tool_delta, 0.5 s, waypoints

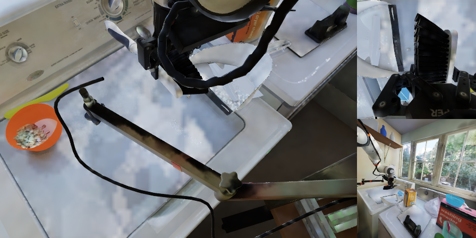R -18 405 334, -9 99 -8, -82 -12 -56, 72. Camera 533, 0 89 46, 100 0 0

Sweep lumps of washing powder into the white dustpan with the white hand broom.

R502499500499500503460
